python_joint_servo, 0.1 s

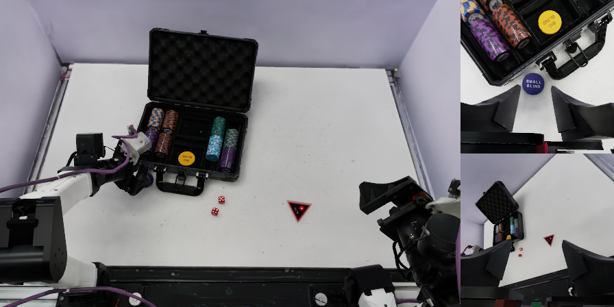R joints 9 19 60 -62 13 43, 134 -296 303, 94 -7 -34, -27 -77 -58, 91. L joints 3 83 36 -6 35 35, 319 241 52, 52 -55 -65, -71 -71 3, 58. Camera -164 9 954, 52 -1 -85, 0 -100 1
right.servo_j([0.152, 0.324, 1.042, -1.081, 0.224, 0.749])
right.gripper.move(0.091)
left.servo_j([0.045, 1.454, 0.637, -0.101, 0.611, 0.602])
left.gripper.move(0.058)

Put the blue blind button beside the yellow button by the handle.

left.servo_j([0.038, 1.512, 0.583, 0.043, 0.570, 0.566])
